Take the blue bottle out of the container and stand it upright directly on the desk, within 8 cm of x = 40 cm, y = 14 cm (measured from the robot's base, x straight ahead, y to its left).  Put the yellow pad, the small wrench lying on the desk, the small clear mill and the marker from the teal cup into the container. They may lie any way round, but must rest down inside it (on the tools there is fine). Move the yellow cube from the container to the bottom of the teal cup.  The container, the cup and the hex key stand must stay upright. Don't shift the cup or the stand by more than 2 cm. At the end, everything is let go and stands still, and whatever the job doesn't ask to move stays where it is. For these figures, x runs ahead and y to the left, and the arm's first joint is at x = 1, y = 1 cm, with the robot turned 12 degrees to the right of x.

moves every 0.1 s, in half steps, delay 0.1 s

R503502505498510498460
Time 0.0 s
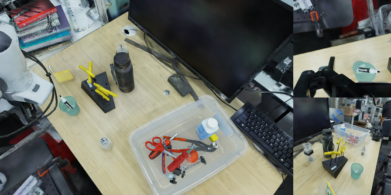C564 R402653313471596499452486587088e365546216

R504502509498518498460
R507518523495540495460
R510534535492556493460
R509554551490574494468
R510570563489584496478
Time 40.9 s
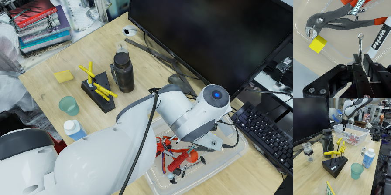C564 R555703313510599507407507536013e453592251

R546554514501504487490
R541536511501504487490
R539528508501504487490
R538518506501504487490
R536512506499504488490
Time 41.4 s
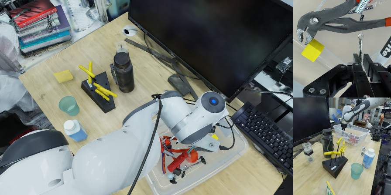C564 R557711314510599507407507536013e455599253

R534508505499504488490
R532506505499502488490
R532506505499502488490
R532506505500502490490
R526508505500504492490
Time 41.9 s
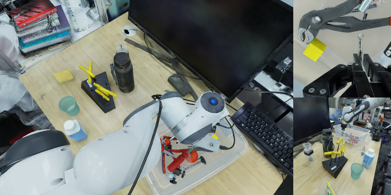C564 R559711315513599507407510536013e456600253

R517506504501502494490
R511504502
R504500501
hold
R498496498
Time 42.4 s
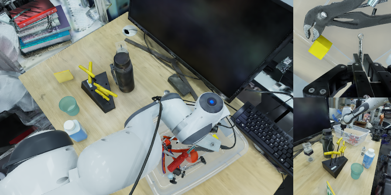C564 R561712315516598507408512537013e456602253

R498498498
R496498499
R496498499
R496498499
R496498499
R496498499
R496498499
R495498497500500502527
R495498497500500502527
R495498497500500502526
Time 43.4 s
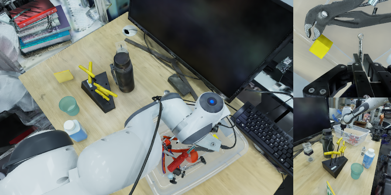C564 R561712315516598507408513537023e456602253

R495498497500500502517
R497478495500506502507
R498456492500510502500
R509444475507534503500
R516440462509556504500
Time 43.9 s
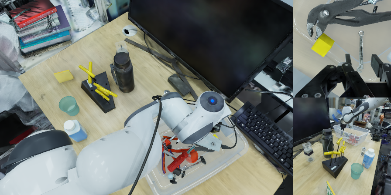C564 R563708315518598507410513542039e456601253

R516456443515578505500
R514472435519590504500
R518474443521592502500
R525470456522590499500
R525474472520572498500
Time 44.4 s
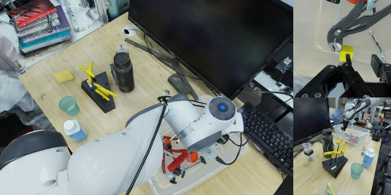C564 R569701305521597507444506582039e455596252

R520482487516556498500
R508492498512534499500
R501498506508520500500
R500500508504510499500
R497500507
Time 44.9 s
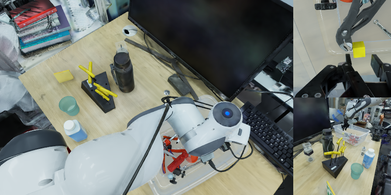C564 R572699302524597508465501593039e454595252

R497500507
R497500507
R497500505
hold
hold
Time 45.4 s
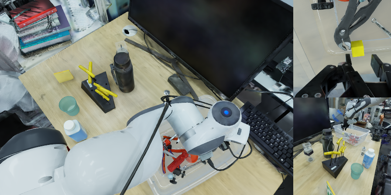C564 R572699303524597508466500594039e454595252

hold
hold
hold
hold
hold
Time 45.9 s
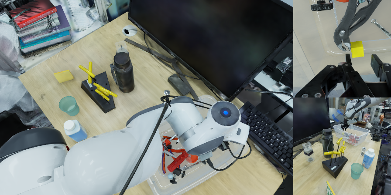C564 R572699303524597508466500594039e454595252

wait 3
R507520503502494500500
R511540504502488500500
R516558507502482500500
R522572507502478500500
R526570508502480500500
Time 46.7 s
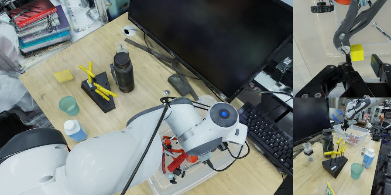C564 R571704303523597508461501592039e455597253

R531560512504484499500
R533540511506488499500
R531522512506492499500
R529512510506494499500
R525508509506496499500
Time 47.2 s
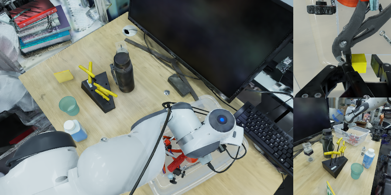C564 R572710303523597509456502590039e457602253

R520508508504496499500
R520510506
R519508504
R519502502
R515494503
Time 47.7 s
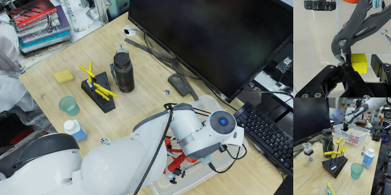C564 R574712304523597512454500589039e457605252

R508492500
R502492502
R498492500
R496494501
R496498499
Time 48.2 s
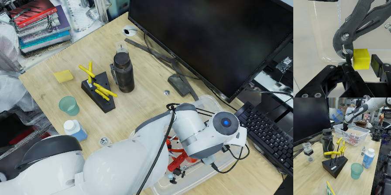C564 R575711304523597512454500589039e458607252

R496498499
R496498499
R496498499
R496498499
R496498499
R496498499
R497498497
R497498497
R499498494
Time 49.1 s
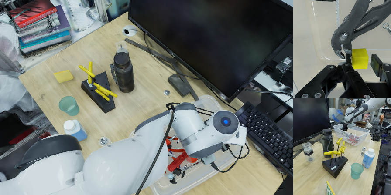C564 R575711305523597512454500589039e458607252

R499498494
R499498494500502500460
R497498497500502500460
R497498497500502500464
R496500499500502500474
R498500498500502500474
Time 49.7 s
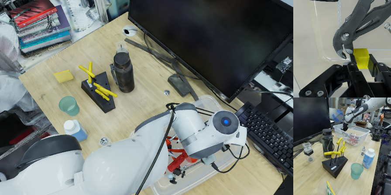C564 R575711304523597512454500589025e458606252

R498500500500502500474
hold
hold
hold
hold
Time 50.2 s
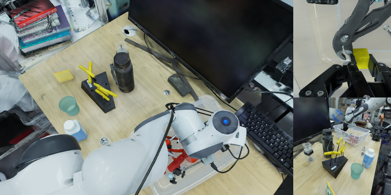C564 R574711304522597511455500589025e458605252

R496482499
R491462498
R461430498500498502490
R430404499
R392384501499498504490
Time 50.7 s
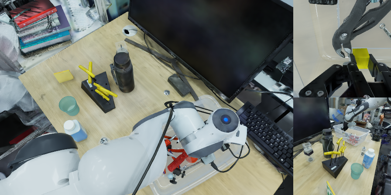C564 R572705304522597511454501589025e454598252

R362374504499498506490
R338374509500498508490
R326378512500498508490
R319386516498498509490
R316392518498498509490
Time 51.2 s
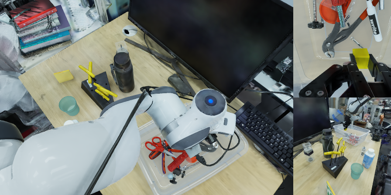C564 R549683306519598508453501589025e440573249

R311404524498498511490
R310410528498498511490
R307428537498498511490
R309442542496498511490
R308462551498496511490
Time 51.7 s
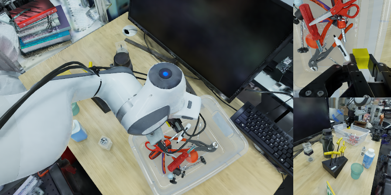C564 R516669312513599505453502588025e419555247

R312478556498496511490
R316494557498496511490
R320502558498498509490
R323508560500498508490
R323510562501498506490
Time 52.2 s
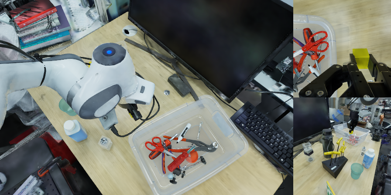C564 R481670320506600501452502587025e402548246

R325510561501498506490
R328510563503498503490
R330512566505496503490
R331514568507496503490
R331518570507498503490
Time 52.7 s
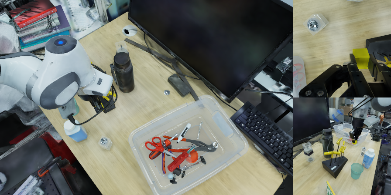C564 R447676328502600498451503587025e392546246

R331520570507498503490
R341526570507498503490
R349528568507498505490
R385530562509498504490
R416534557509498504490
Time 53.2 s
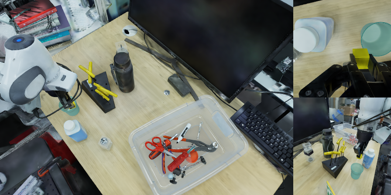C564 R417683334502600496450504587025e387546247

R454524553509498504490
R480514547507498505490
R492502547507498503490
R496496548509496502490
R497492550509496502490
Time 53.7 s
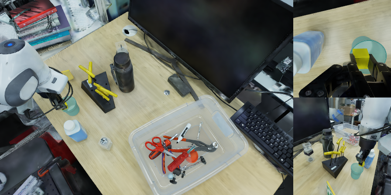C564 R412687334501600496451503587025e387546249

R496492548509496502490
R497494542507496503490
R497496533
R498498521
R502500508
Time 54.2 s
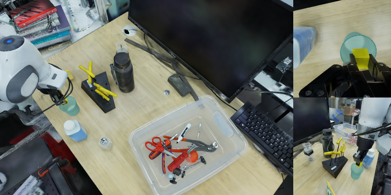C564 R411686340500600500450500587025e389547250

hold
R503500495
R503500495
R501498496
R501498496
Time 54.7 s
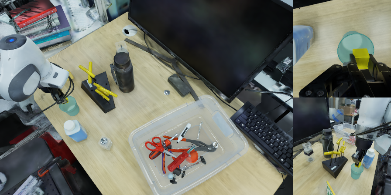C564 R411686341499600500450499586025e390547251

R501498496
R501498496
R499498496
R499498496
R499498496
R501514494
R500530492
R500544492
R499556494
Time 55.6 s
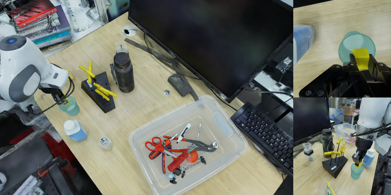C564 R412688340500600500448500585025e391548252

R498560498
R498558500
R498554502
R499548504
R497544505
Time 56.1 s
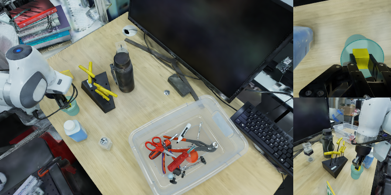C564 R412696339500600500448500585025e396550256

R495540505
R493536508
R493532508
R493530508
R494528510
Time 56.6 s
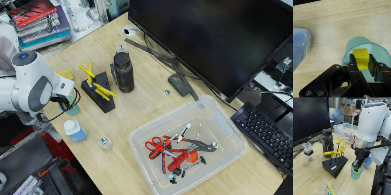C564 R412701338500600500448500585025e400552259

R494522510
R494516510
R496512509
R496510511
R496508511
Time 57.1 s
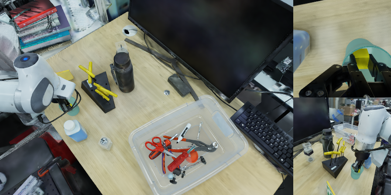C564 R412703338500600500448500585025e401553261

R496508511
R496508509
R497508507
R499504504
hold
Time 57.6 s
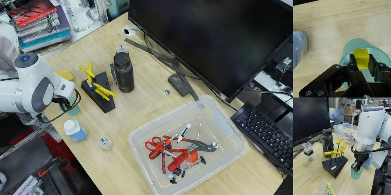C564 R411704339500600500450500586025e401553262

hold
hold
hold
hold
R502498498500500500514
R502498498500500500506
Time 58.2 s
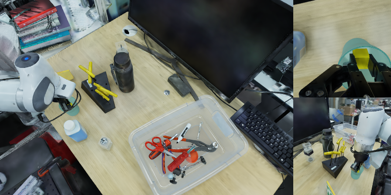C564 R411704340499600500450499586025e402553262

R502498498500500500506
hold
R502478498
R502458498
R499434496
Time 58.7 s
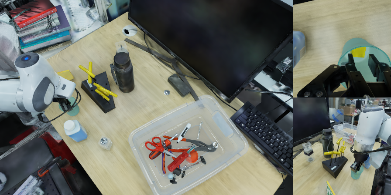C564 R411703340499600501450499587031e400553261

R500414492
R490416508497500497500
R479426527496502493500
R457446565497510488500
R438460598501518485500
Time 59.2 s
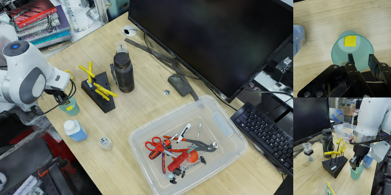C564 R410691346502600503451498587031e395550258

R431476630504526481500
R431490649505532478500
R439504651504530481500
R449512649503526485500
R465524620500520492500
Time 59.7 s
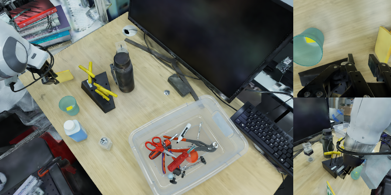C564 R396685370517598508465498594031e394554267

R480530595497514495500
R494528557495510497500
R503522530495506497500
R503514514496504499500
R503508503495502497500
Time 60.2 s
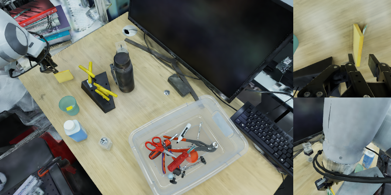C564 R394688382519598508470497595031e396561277

R502504500
R500504498495502497500
R500504498
R500504500
hold
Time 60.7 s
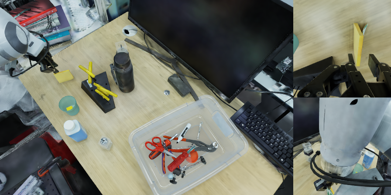C564 R394688382520598506471500596031e396562278

hold
hold
hold
hold
hold
R498520502500500500512
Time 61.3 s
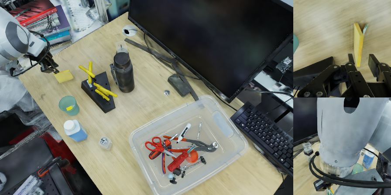C564 R394689382520598506471500596031e396563279

R499542504500500500512
R502560508500500500509
R504572509
R505564513
R503554516503500505500
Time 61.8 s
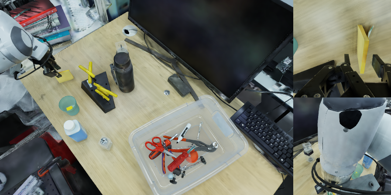C564 R395698381522598504472503596043e397566282

R500532516505500505500
R497516515505500505500
R495504513505500503500
R494500511505500503500
R494500510
